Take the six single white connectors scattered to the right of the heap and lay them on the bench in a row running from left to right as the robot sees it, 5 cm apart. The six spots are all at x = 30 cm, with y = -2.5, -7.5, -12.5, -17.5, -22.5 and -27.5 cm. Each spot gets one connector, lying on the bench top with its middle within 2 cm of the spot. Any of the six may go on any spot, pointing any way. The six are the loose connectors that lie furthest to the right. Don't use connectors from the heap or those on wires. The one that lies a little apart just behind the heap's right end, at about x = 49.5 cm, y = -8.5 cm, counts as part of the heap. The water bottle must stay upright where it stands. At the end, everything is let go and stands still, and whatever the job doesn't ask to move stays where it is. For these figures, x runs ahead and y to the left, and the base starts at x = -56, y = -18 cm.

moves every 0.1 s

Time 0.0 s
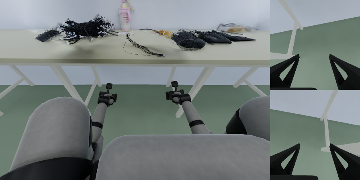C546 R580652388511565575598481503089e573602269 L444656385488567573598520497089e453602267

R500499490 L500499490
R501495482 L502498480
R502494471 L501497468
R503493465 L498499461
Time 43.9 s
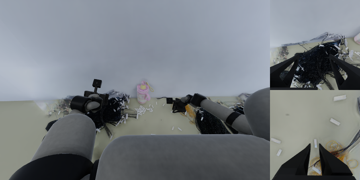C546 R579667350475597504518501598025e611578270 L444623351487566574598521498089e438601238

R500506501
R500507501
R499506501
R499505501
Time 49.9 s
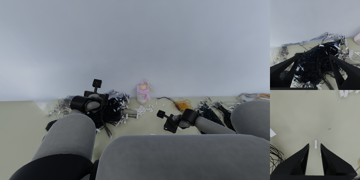C546 R557664319479597513555501584040e613582255 L444623351487566574598521498089e438601238

R507478531501500500514
R507485537e498490526
R508492534500502499500e496492525
R505494534
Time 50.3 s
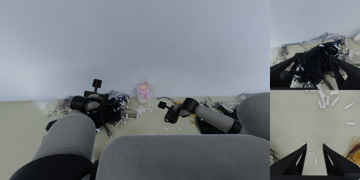C546 R559659332479597514556500583047e613579264 L444623351487566574598521498089e438601238

R503496536
R505498534500501500500
R506498536
R505500536501501500500
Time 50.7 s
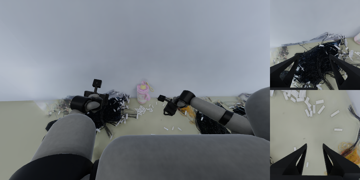C546 R561659345479597513557501582047e609579272 L444623351487566574598521498089e438601238

R505501534
R504502534
R505504534500501500500
R505504531
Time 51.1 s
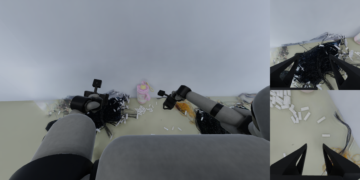C546 R563660357479597513558502581047e604579279 L444623351487566574598521498089e438601238

R502501520
R501502516
R504506516501501499500
R505506515
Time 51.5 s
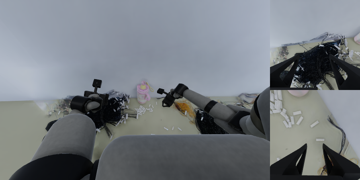C546 R563662363479597514559502581047e599579284 L444623351487566574598521498089e438601238

R503504513
R502500509
R504501506
R504504506
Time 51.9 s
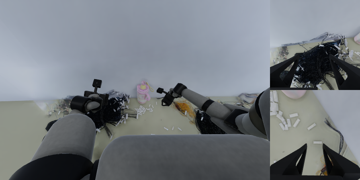C546 R563664367479597514559501581047e596580286 L444623351487566574598521498089e438601238

R505506506500501499500
R503505505
R503504504
R503504503
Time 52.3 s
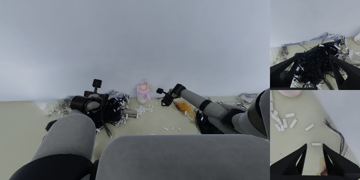C546 R563666368479597514559501580047e595581287 L444623351487566574598521498089e438601238

R504502502
R504500501
R504500501
R504500502
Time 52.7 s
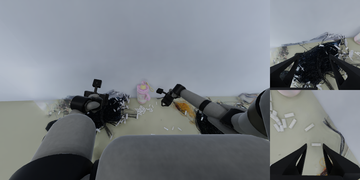C546 R563667368479597514559501580047e594581287 L444623351487566574598521498089e438601238

R504500502
R503499500
R501499501
hold
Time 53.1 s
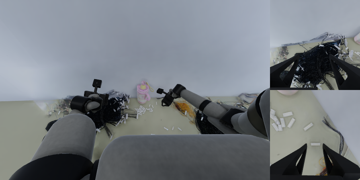C546 R564667368479597514560501580047e594581287 L444623351487566574598521498089e438601238

R501502501
R500505500
R500507500
R500506500
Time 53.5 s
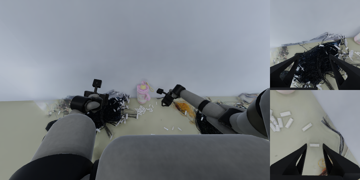C546 R564669369479597515559500580047e593581287 L444623351487566574598521498089e438601238

R500505500
R500505500
R500505499
R500504499
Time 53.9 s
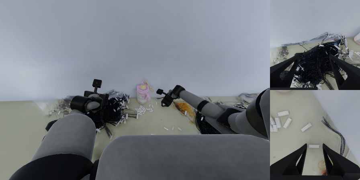C546 R564670369479597515559500580047e592582288 L444623351487566574598521498089e438601238

R500503499
R500502499
R500502499500501500478
R501502499500501500478
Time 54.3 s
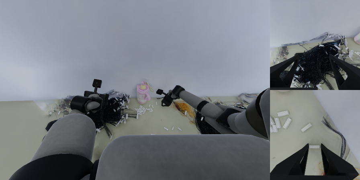C546 R564670369479597515560501580033e592582288 L444623351487566574598521498089e438601238

R501501499500500500489
R501501499
hold
hold
R501501498499500500506
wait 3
R501493498
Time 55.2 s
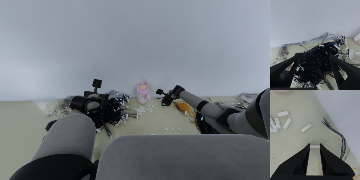C546 R564670369479597515560501580029e592582287 L444623351487566574598521498089e438601238

R500487496
R493478486
R486473477
R484480470501500500500
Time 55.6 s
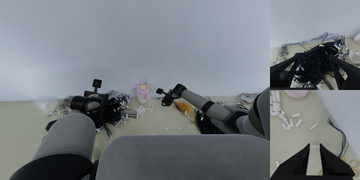C546 R561663363480597515560500580029e598581283 L444623351487566574598521498089e438601238

R487489466
R486493466
R485494466
R485494467
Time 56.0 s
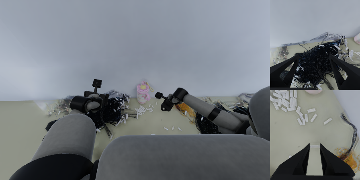C546 R557660350481597516561499580029e603583275 L444623351487566574598521498089e438601238

R485495467
R485497467
R484498466499501501500
R484498468
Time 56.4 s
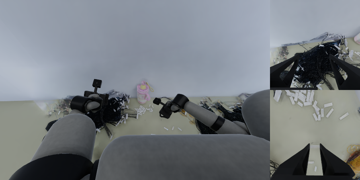C546 R552661337481597515561500579029e605586267 L444623351487566574598521498089e438601238

R485500468
R486501469
R486503470
R490501481
